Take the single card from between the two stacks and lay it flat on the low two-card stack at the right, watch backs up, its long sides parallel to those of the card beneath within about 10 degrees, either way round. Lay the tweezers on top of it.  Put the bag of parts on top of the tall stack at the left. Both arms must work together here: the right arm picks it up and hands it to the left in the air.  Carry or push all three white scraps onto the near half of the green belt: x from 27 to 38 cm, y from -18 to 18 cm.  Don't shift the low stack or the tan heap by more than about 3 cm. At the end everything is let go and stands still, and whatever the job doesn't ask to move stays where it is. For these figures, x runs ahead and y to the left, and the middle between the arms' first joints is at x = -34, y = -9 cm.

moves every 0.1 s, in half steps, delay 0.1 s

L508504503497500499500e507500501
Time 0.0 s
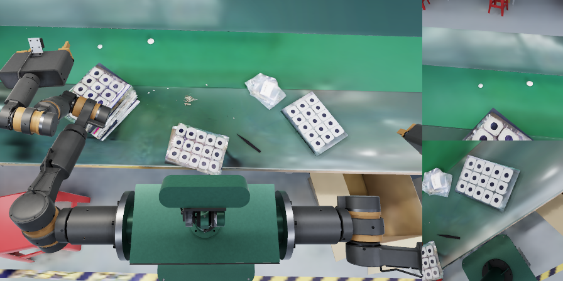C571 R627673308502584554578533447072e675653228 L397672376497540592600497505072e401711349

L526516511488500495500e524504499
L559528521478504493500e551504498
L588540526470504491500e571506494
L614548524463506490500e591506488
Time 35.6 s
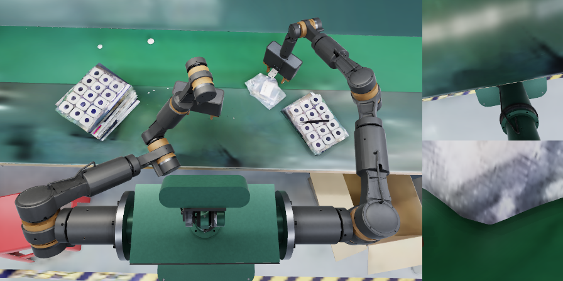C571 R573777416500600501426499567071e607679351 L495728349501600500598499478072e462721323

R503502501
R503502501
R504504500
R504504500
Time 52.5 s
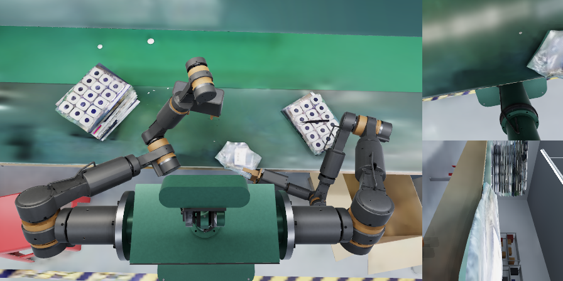C571 R535779314406500534500400500070e623727342 L495728349501600500598499478072e462721323

hold
R500500500500500500460
R500500500500500500460
R501500502500500500460
R500500500500500500460
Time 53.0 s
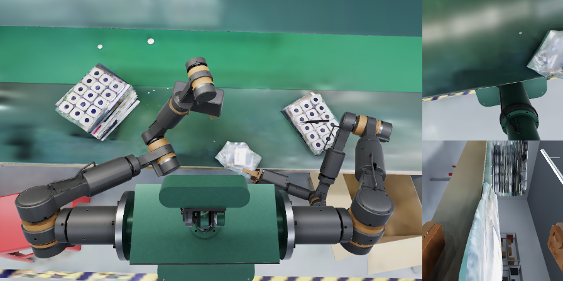C571 R535779314406500534500400500044e623727342 L495728349501600500598499478072e462721323

R500500500500500500462
R500500500500500500474
R500500500500500500485
R500500500500500500495
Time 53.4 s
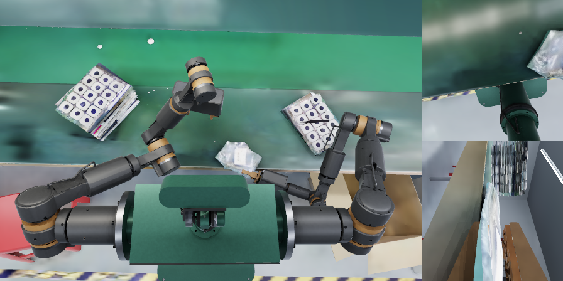C571 R535779314406500534500400500006e623726342 L495728349501600500598499478072e462721323

R500500500500500500495
R500500500500500500495
R497460508
R497420515
R497408529
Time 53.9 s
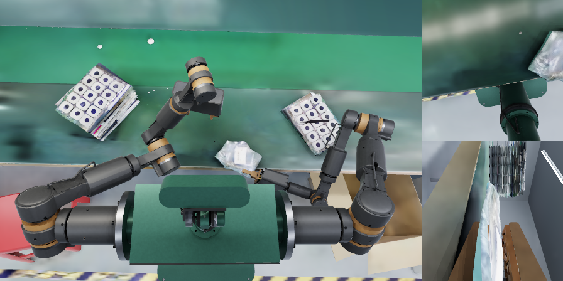C571 R535774315406500534500400500006e623721343 L495728349501600500598499478072e462721323

R497412538500498500495
R507414539502492499495
R516414539502490499495
R526416541503486501495
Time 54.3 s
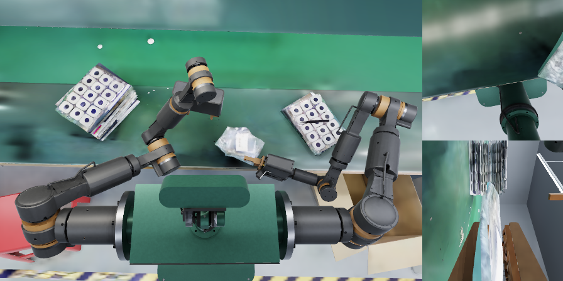C571 R535755322405500530500400501006e627697346 L495728349501600500598499478072e462721323

R532416540503482501495
R537418540504482498495
R537418540504482498495
R536418538502482499495
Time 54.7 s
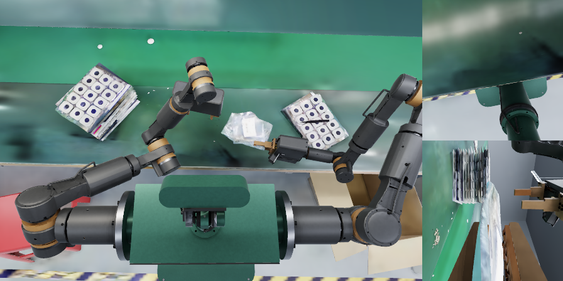C571 R542737330401500516500400501006e632666339 L495728349501600500598499478072e462721323

R535416541504482500495
R534418539504482500495
R536418538502482499495
R521456523502490499495
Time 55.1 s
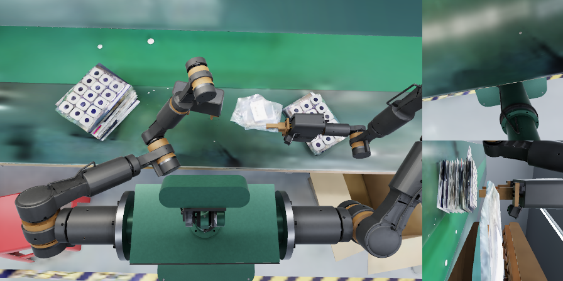C571 R550719338400500502500400501006e633645328 L495728349501600500598499478072e462721323

R504492507
hold
hold
L500500509502500499500e494500505
L499502528509502491500e476506519
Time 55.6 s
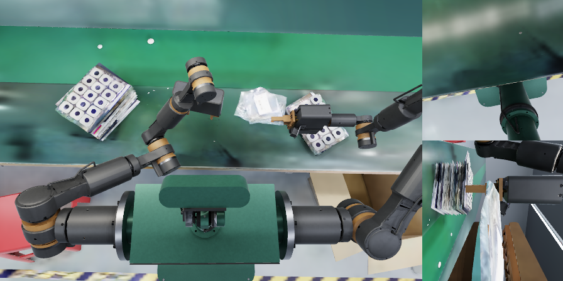C571 R552715340400500500500400499006e633640324 L495728349501600500598499478072e461721324

L496500552518506484500e450514538
L488494572525508478500e426516552
L480484583532512474500e402514563
L475470581538518473500e380508565
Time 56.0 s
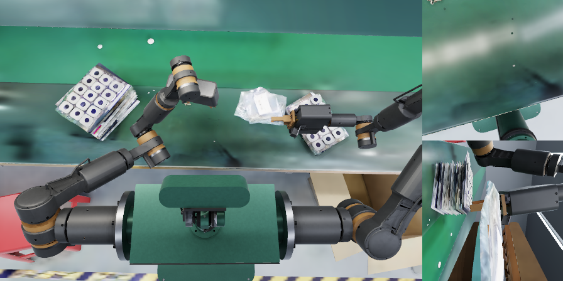C571 R552715340400500500500400499006e633640324 L495727361517598514595488472072e449723332

L466456570541522474500e363498565
L459448551542526476500e347488557
L455442526541530479500e342476547
L453444500536534483500e337464533
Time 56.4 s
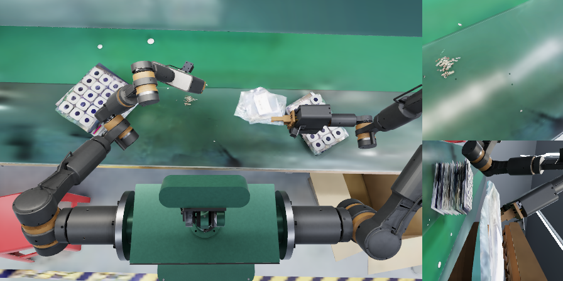C571 R552715340400500500500400499006e633640324 L489717373541583537584481449072e420722344

L453452475531534490500e347456519
L453460457526532493500e358452504
L456470446520528494500e373452494
L463482447514522497500e397460488
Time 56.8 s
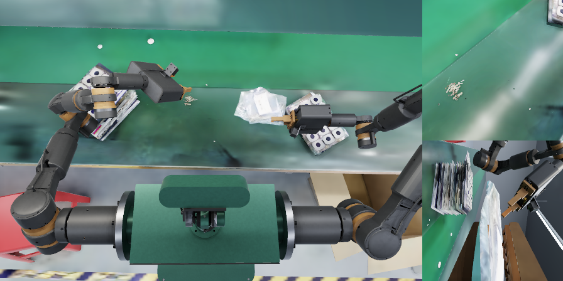C571 R552715340400500500500400499006e633640324 L481706366559570540566487426072e389714348

L471490457509518500500e426468487
L482496474504510500500e457482491
L492500493e485494497
hold
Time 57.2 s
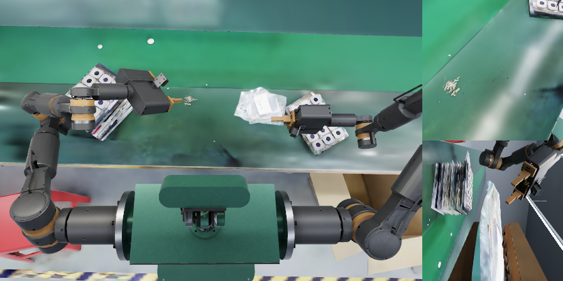C571 R552715340400500500500400499006e633640324 L476704358564567537556491418072e374708346

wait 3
L498500501e497502499
L492506506498500496500e485514492
L483514516494500492500e466532482
L471524522491500487500e448546471
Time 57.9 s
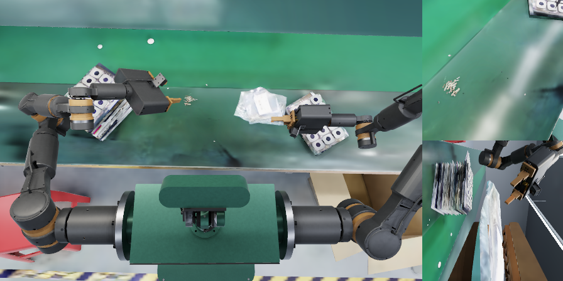C571 R552715340400500500500400499006e633640324 L475705359566566536556489418072e371711344

L461530529491498482500e432556457
L447536537490494481500e422560442
L435540541492492480500e415562427
L421544543494490480500e406558411
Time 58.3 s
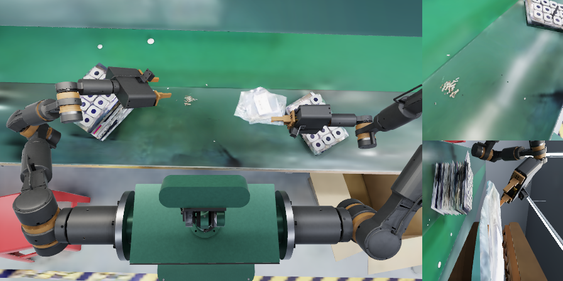C571 R552715340400500500500400499006e633640324 L466711366574558534555476420072e357722334

L410546543497488481500e404546399
L398548542502486483500e401532385
L388548541507484487500e404514377
L383544534512482494500e409492374
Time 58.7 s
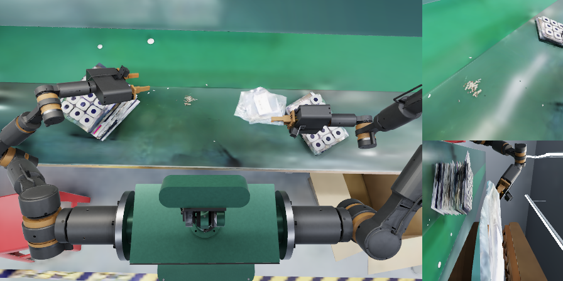C571 R552715340400500500500400499006e633640324 L446718375579546541557469424072e336730312

L383538527518484500500e418468378
L389532520521486505500e427444387
L405522513522490511500e441426404
L422512507524494517500e453408423
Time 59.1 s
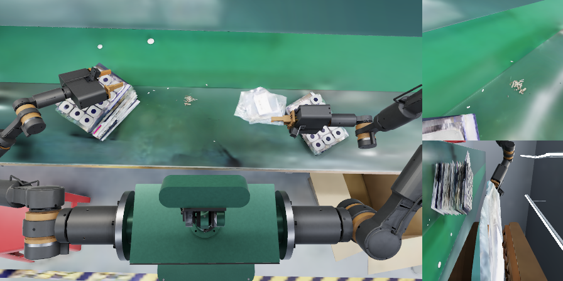C571 R551715340400500500500400499006e633640324 L423723381574537556565481426072e320722288

L445502504528500519500e466400443
L470498500529506521500e478394466
L495494496528510519500e491396487
L519496492525514518500e501400506
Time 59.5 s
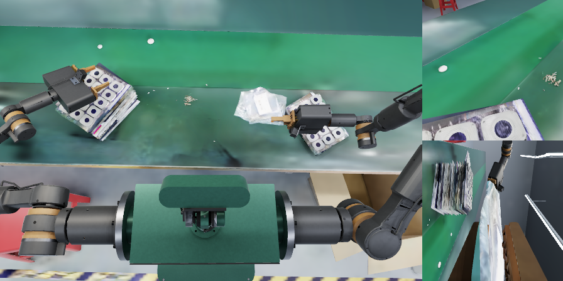C571 R551715340400500500500400499006e633640324 L413721382570532564565507424072e313701277

L538490491524518517500e510410524
L551498485523520513500e516424535
L560502482519520510500e520438542
L562498481517520507500e524446546
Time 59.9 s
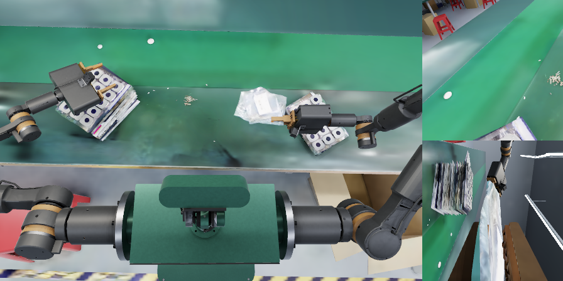C571 R551715340400500500500400499006e633640324 L421718380575527560553529420072e315684282

L560496482515518503500e523458544
L550504483510516502500e519472537
L537504485507512501500e515482528
L519504490503506501500e508490516
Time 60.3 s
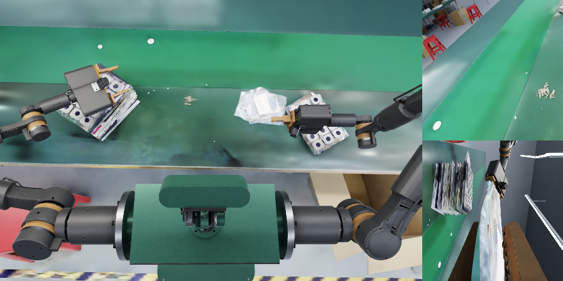C571 R551715340400500500500400499006e633640324 L433717377582523552542538418072e319675290

L509502495e503496505
hold
hold
hold
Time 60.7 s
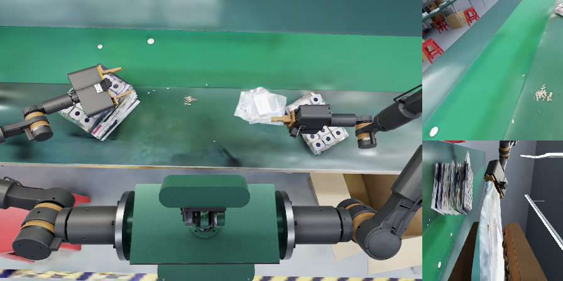C571 R551715340400500500500400499006e633640324 L435718376583523551540539417072e320674292

hold
L503500505504502503500e503496505
L510504515515506512500e513488520
L526508527527514522500e527482542
L550510530538524525500e541480565
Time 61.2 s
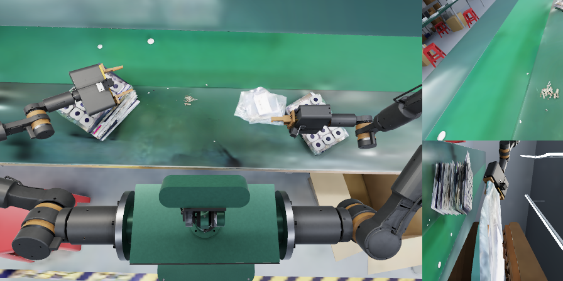C571 R551715340400500500500400499006e633640324 L437718378583524550534549420072e322673296

L580516524546536528500e556486586
L616518507552546527500e571500601
L652518484555554519500e583522612
L674518454552560509500e596546615
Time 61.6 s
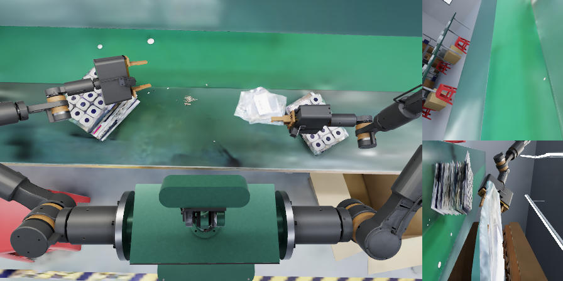C571 R551715340400500500500400499006e633640324 L457719382591524534501580441072e335672314

L683514427551562498500e601568607
L675504406546560489500e603584593
L659496399538554482500e602594575
L631486402530544475500e592596556
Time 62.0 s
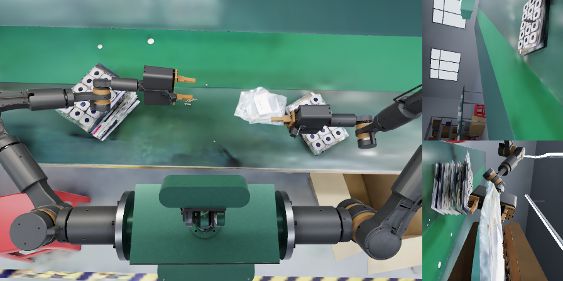C571 R551715340400500500500400499006e633640324 L494719366599514498485597481072e356685334

L602482415523534475500e579588535
L571482438517522480500e560570520
L541488465510512488500e534542509
L515496485502504495500e513516504
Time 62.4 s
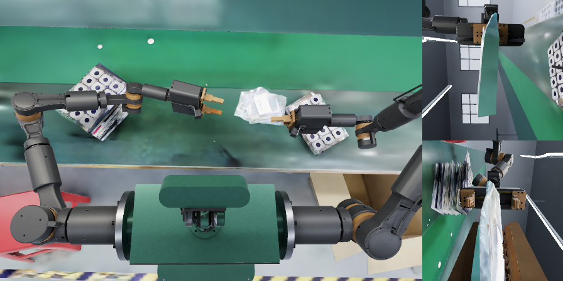C571 R551715340400500500500400499006e633640324 L514715350597501477499600500072e371701342

L503500496
hold
hold
hold
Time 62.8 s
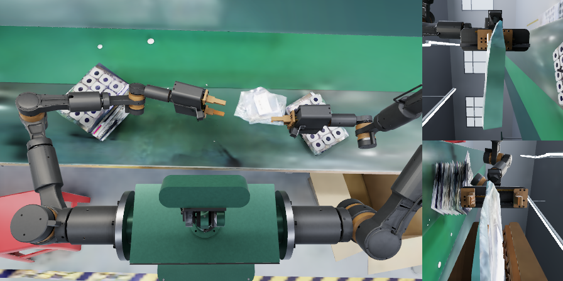C571 R551715340400500500500400499006e633640324 L515715349597500476500600500072e374703343

L535500493e532504510
L601500477e586518523
L611500467e596524520
L557498475e550514510
L511500492
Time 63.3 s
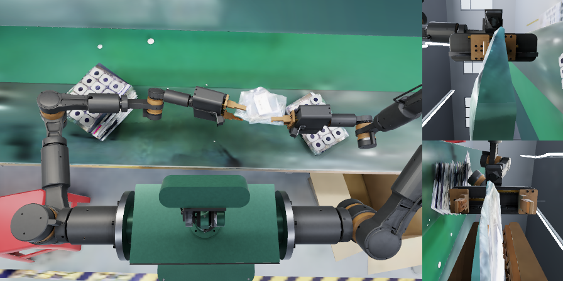C571 R551715340400500500500400499006e633640324 L531715344597500476500600500072e385706346

hold
hold
hold
L500500500500500500460
L500500500500502500460
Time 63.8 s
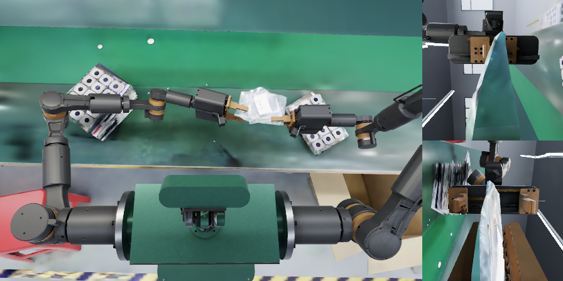C571 R551715340400500500500400499006e633640324 L532715344597500475500600500067e386706346

L500500500500500500460
L501500502500500500460
L500498500500502500460
L498502501500500500471
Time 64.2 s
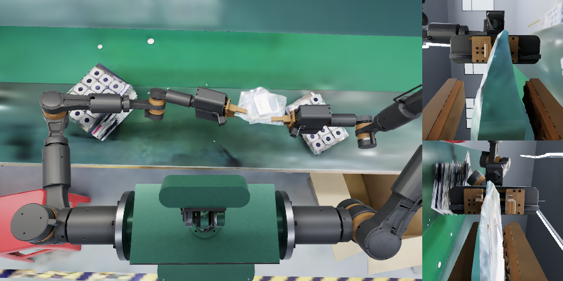C571 R551715340400500500500400499006e633640324 L532715344597500475501600500022e386706346

L500500500500500500483
L500500500500500500494
L500500500500500500494
L500500500500500500494
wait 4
R500500500500500500540
R500500500500500500540
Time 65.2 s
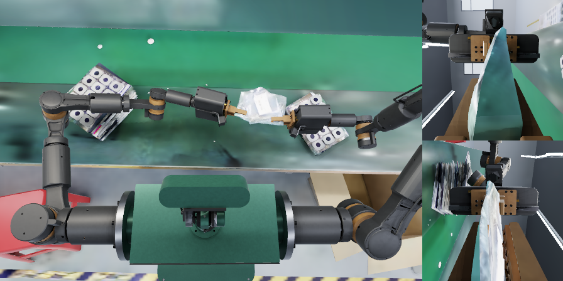C571 R551715340400500500500400499010e633640324 L532715344597500475500600500006e387706346

R501500502500500500534
R500500500500500500523
R500500500500500500511
hold
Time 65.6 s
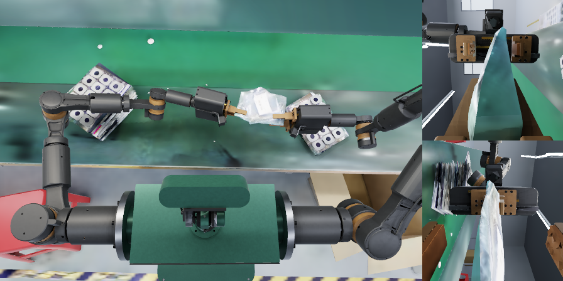C571 R551715340400500500500400499048e633640324 L532715344597500475500600500006e387706346

hold
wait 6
R505502497500500496500e500490491
R519502488500500487500e497470472
R536502479500502478500e495446448
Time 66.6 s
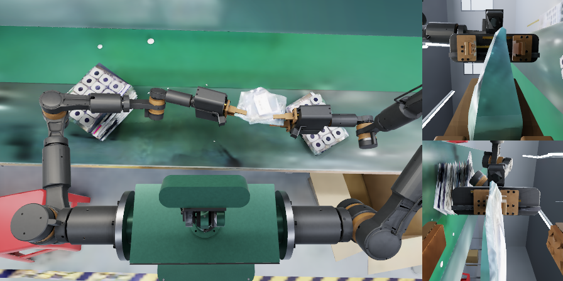C571 R553716340400503500497400500049e633638322 L532715344597500475500600500006e387706346

R551504473499506469500e496432428
R562502472498510467500e494428411
R566498475499514469500e496434405
R561496479501516472500e496444407
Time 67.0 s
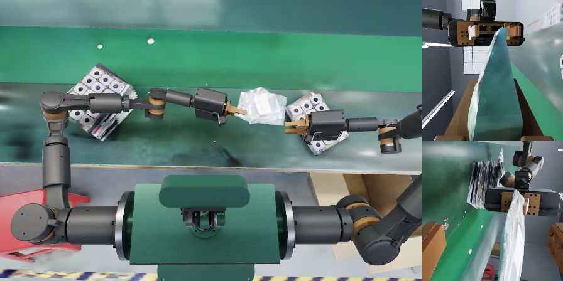C571 R564717334404526505474403502049e632625307 L532715344597500475500600500006e387706346

R551494485501514481500e499460424
R531496490502510490500e501480454
R510498497e500492482
hold
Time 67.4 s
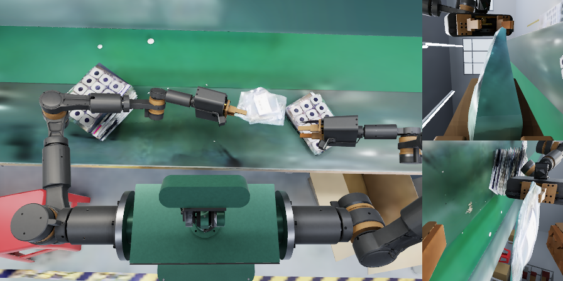C571 R573716331408537513463407505049e631618294 L532715344597500475500600500006e386706346

hold
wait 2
L491494509e493498499
L464480535502496495494e468500494
L424466567506494490494e436504486
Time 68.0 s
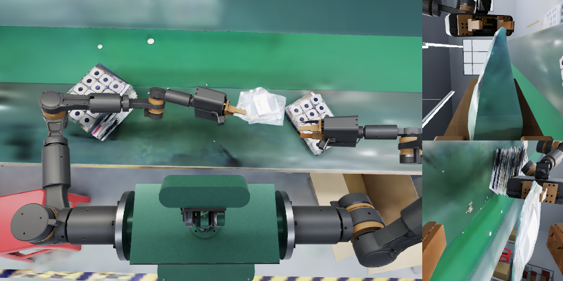C571 R573716331408537513463407505049e631617293 L530714346597499475501600500006e384706345

L382460589511492490494e410506475
L344464599513490491494e389506461
L310476599514490497494e376506443
L280496588516488505494e366504426
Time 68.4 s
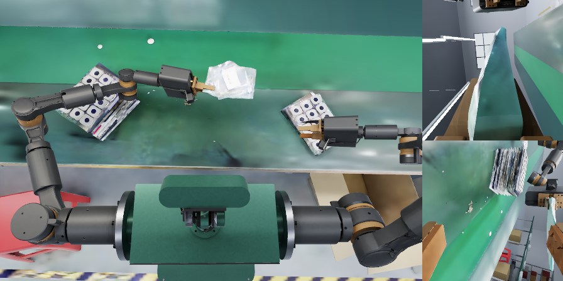C571 R573716331408537513463407505049e631617293 L502706363598494479508599509006e364707338

L261514569514486513494e367502409
L245536548508486523494e372500393
L241550523502484530494e385498384
L246560498496482536494e399496377
